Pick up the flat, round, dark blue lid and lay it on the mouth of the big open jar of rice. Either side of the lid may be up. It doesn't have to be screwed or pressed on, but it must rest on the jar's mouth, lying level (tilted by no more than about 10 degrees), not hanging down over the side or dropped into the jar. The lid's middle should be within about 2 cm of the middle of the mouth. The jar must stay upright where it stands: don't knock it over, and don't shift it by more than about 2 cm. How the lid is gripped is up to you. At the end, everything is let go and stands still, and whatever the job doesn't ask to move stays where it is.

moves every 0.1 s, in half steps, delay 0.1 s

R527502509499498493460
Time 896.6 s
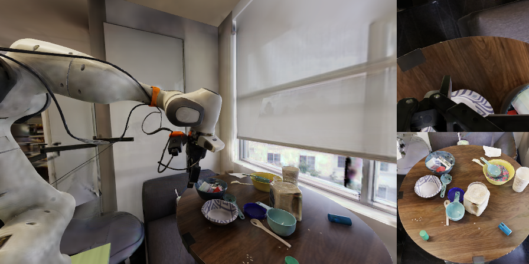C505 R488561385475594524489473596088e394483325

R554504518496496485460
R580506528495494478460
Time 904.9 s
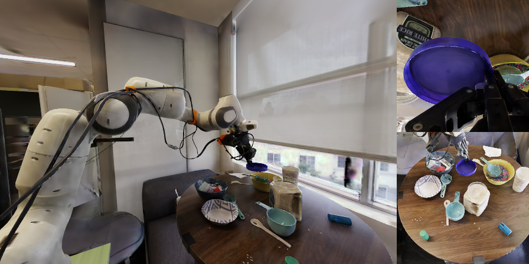C505 R566553419536593510468502595004e439496352

R556494512502492505496
R547496517504492506496
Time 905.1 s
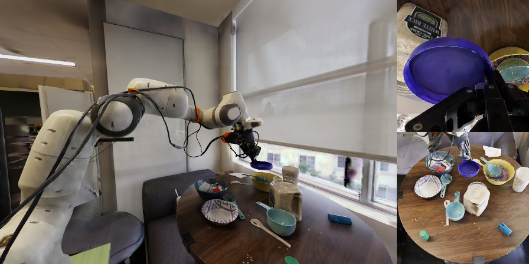C505 R569553418536593510468502595004e441497352

R539490517504492504496
R534484517504492504496
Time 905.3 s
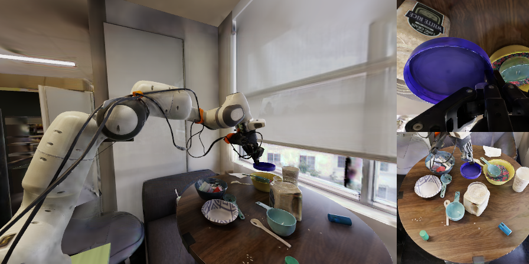C505 R573554418535593510468502595004e444499353

R529482514503492504496
R526482515503490504496
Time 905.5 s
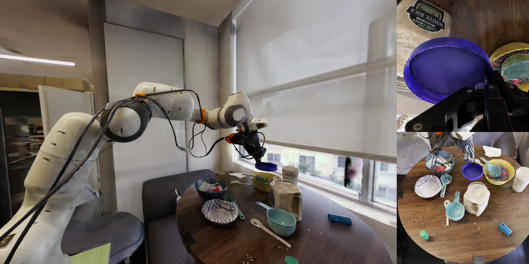C505 R574554417535593510468502595004e445500353

R526484515503490504496
R521488517503492504496
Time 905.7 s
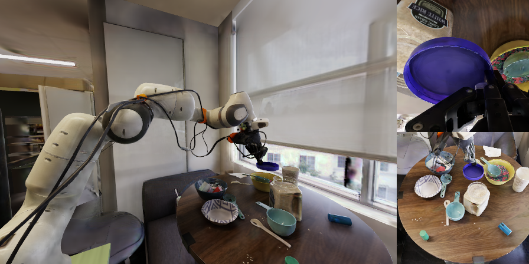C505 R575553417535593510468502595004e446501354

R516488517504492504496
R511490519505492503496
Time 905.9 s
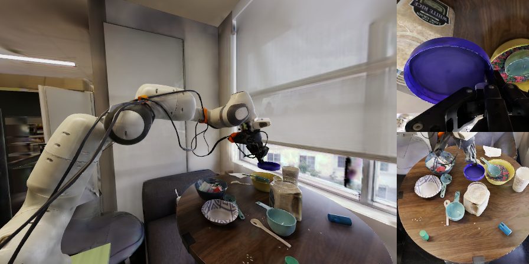C505 R576553417535593510468502595004e447502354

R508490520505492503496
R506488519504492502496
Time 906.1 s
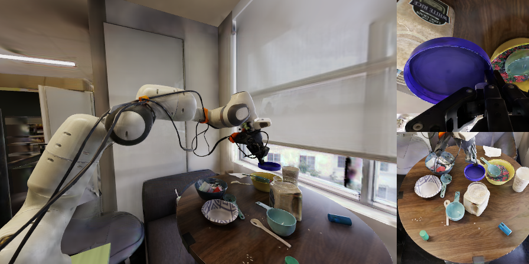C505 R577553417535593510468502595004e447502354

R506488519504492502496
R507488517504492502496
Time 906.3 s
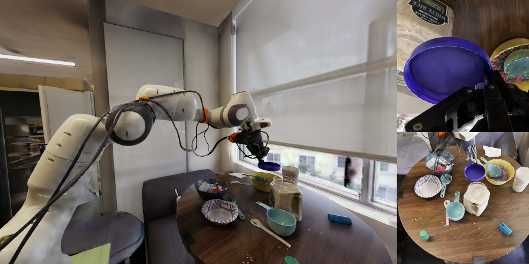C505 R576553417534593511467501594004e448502354

R509484513
R509484509
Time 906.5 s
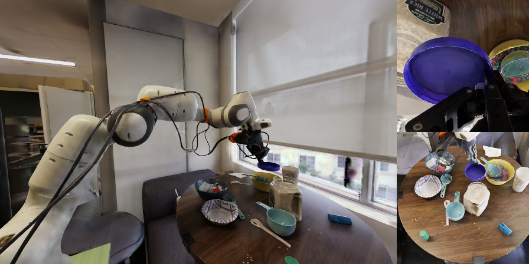C505 R577553419533594512464500593004e449503355

R505486503
R503492499
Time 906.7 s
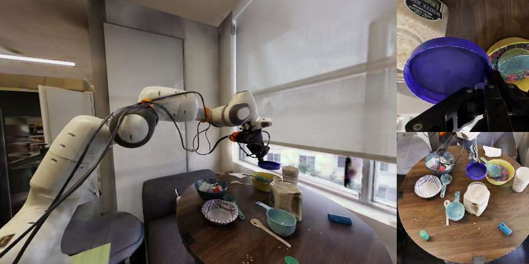C505 R577552419533593513464500593004e449504355

hold
hold
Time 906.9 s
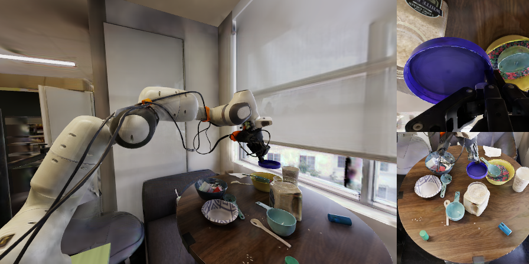C505 R578551419533593513464500593004e449504355

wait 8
R504504487
R513506473
R529508450
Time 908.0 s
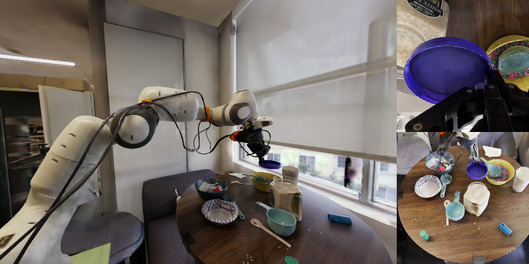C505 R578552418533593513464500593004e450504354

R541510431
R536508444
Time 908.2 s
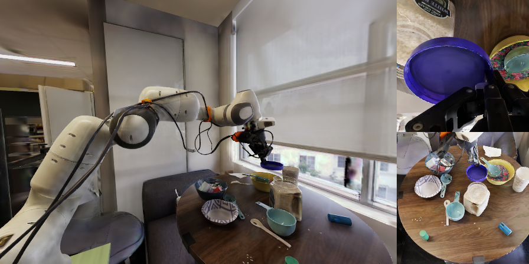C505 R580553413533594513464500593004e450504353

R539516444
R543522445
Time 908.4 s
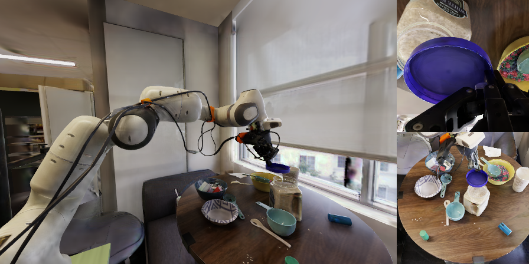C505 R583554408532594512465500594004e451505352

R535532461
R529540477
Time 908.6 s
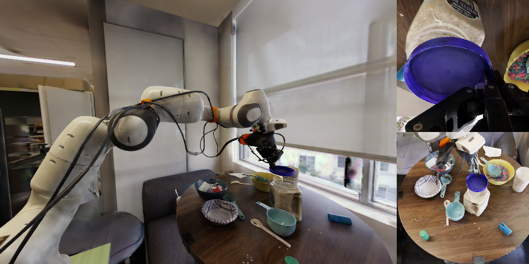C505 R585556403531594512464500593004e453505351

R521536495
R513530506
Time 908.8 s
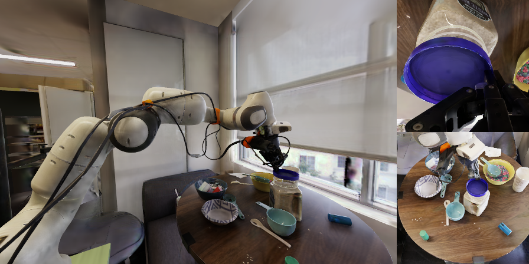C505 R586559401531594512465500593004e453506350

R509518509
R507510508
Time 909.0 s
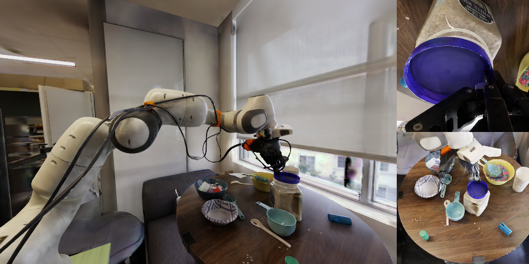C505 R587561401531594512464500593004e454506350

R505504507
R505504507
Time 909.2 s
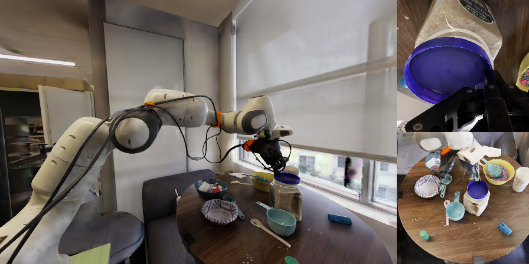C505 R587561402532594512464500593004e454506350

R504504506500500496526
R504504506500500496526
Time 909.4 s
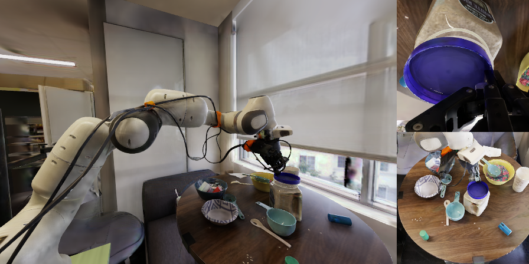C505 R587561402532594512464500593005e454506350

R502504505500500496524
R502500505499500497514
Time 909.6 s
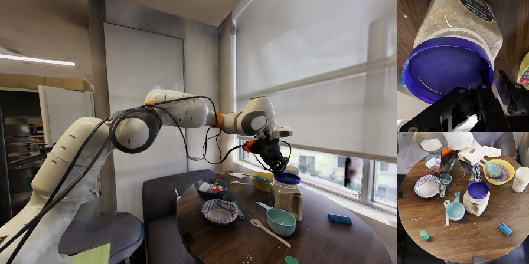C505 R588562402533594513464500593025e454506350

R499498502500500500505
hold
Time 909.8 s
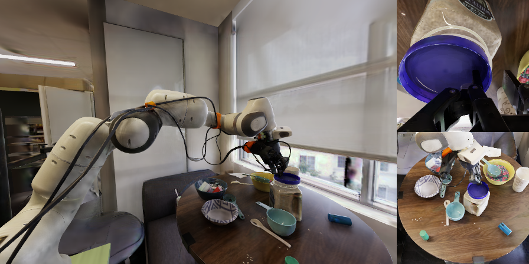C505 R588562403533593513464500593030e454506350

R497498496
R497498496
R497498496
R496498498
R498498499
hold
R498468499500500500540
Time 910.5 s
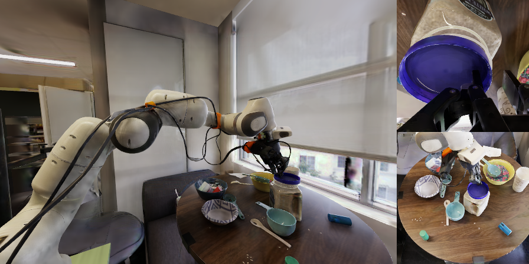C505 R588562403533593513464500593030e454506350

R497438501500500500540
R482400496500500500540
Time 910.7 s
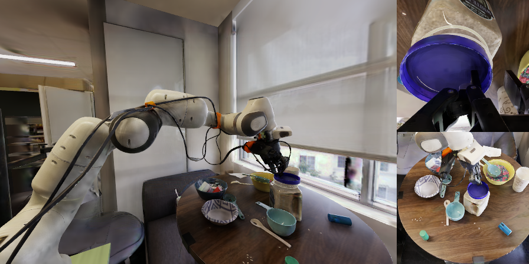C505 R588561402534593513464500593037e453506350

R468372488499500502540
R471400490499500502536
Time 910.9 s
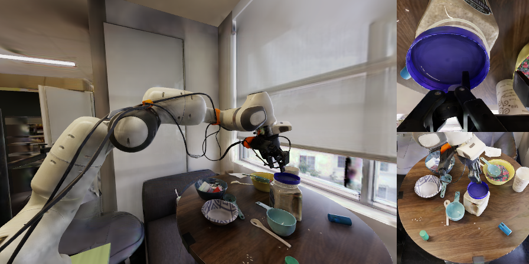C505 R586552402534593513464500593061e452505350

R480438495499500502527
R494478499499500502517
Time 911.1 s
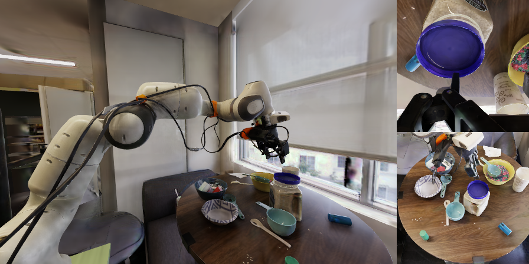C505 R584545401534593513464500593075e451503349

R502504501499500502508
R505510503
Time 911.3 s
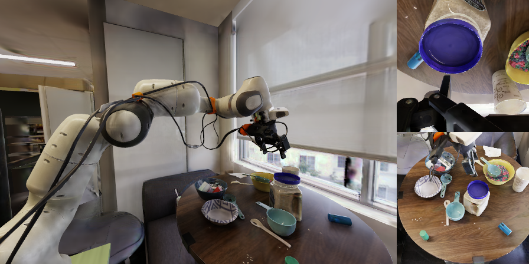C505 R583543401534593513464500593088e450502349

R505510503
R505508503
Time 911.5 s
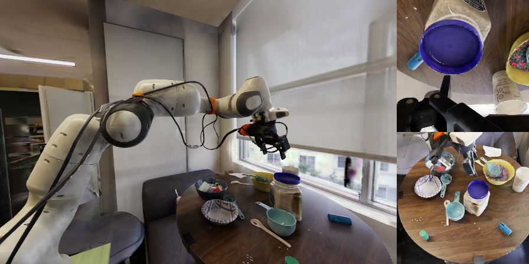C505 R583544401534593513464500593088e450503349

R505504503
R505498503
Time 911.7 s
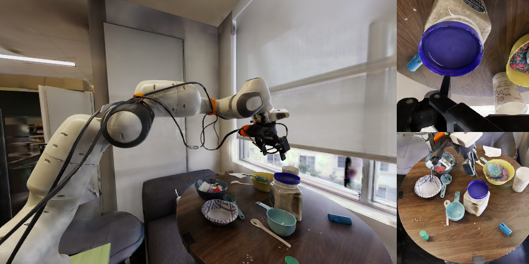C505 R583545401533593513464500593088e450503349

R505494503
R504492502
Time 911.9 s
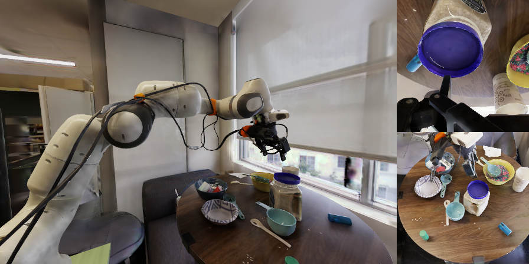C505 R583545401533593513464500593088e451503349

R504496502
hold
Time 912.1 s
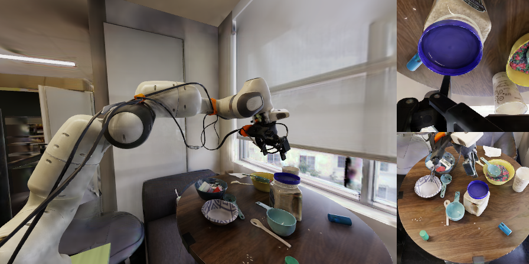C505 R584544401533593513464500593088e451503349

hold
hold
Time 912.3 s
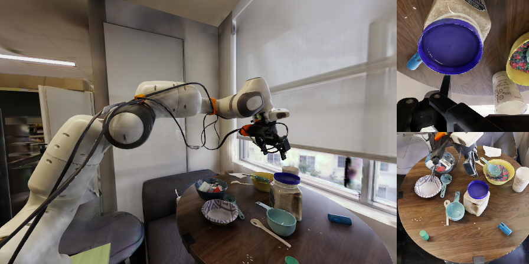C505 R584544401533593513464500593088e451504350

hold
hold
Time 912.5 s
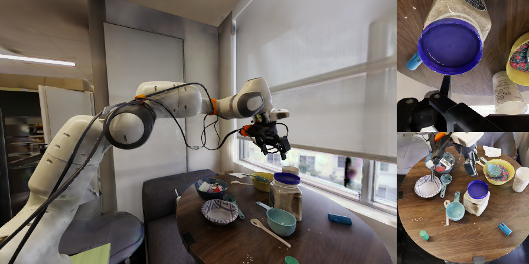C505 R584544401533593513464500593088e451504350

hold
hold
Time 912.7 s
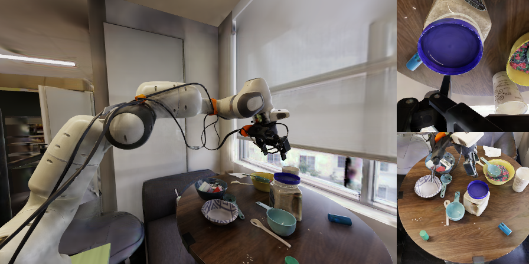C505 R584544401533593513464500593088e451504350

hold
hold
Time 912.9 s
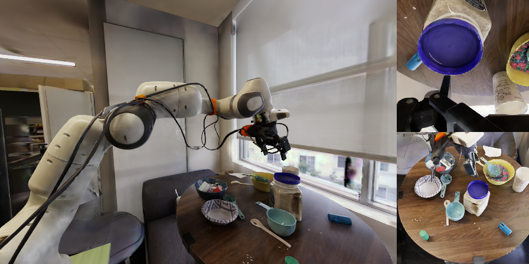C505 R584544401533593513464500593088e451504350

hold
hold
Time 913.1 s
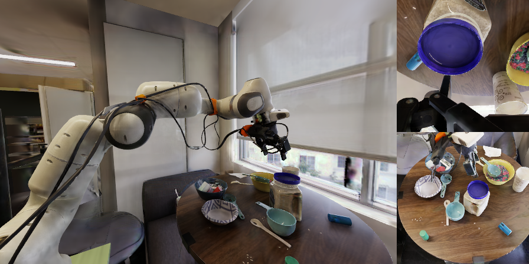C505 R584544401533593513464500593088e451504350

hold
hold
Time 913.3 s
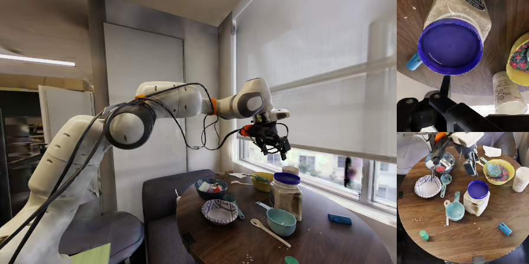C505 R584544401533593513464500593088e451504350

hold
hold
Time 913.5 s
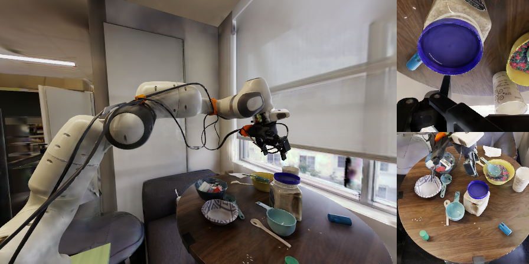C505 R584544401533593513464500593088e451504350

hold
hold
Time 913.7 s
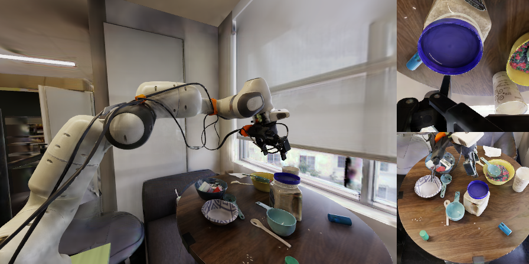C505 R584544401533593513464500593088e451504350

done
